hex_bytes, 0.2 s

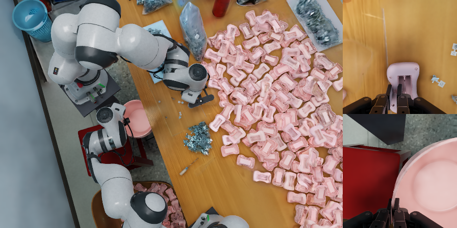R -272 1425 183, 0 100 0, 91 0 41, 6. L 110 1325 340, 3 100 1, -93 3 -36, 12. Camera 1343, 0 98 18, 100 0 0

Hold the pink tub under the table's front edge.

8017FD7FB800800800FFF800800800800800800FED
